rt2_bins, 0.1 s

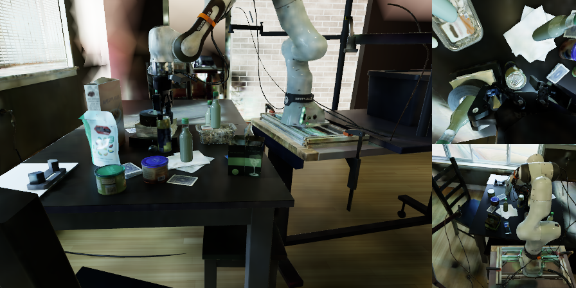R 609 26 147, 0 0 -100, 44 90 0, 78. Camera 649 1162 402, -21 -93 -32, -98 22 0

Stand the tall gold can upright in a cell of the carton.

0 128 128 127 128 128 128 29
